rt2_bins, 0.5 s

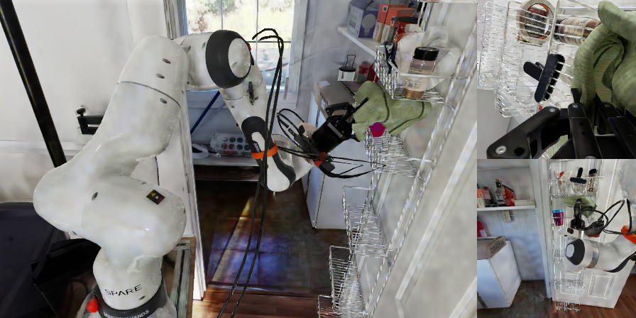R 560 331 380, 53 -24 82, 71 -41 -58, 13. Camera 179 -369 669, 6 84 -54, 100 -7 1

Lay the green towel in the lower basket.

0 95 137 129 128 128 128 253
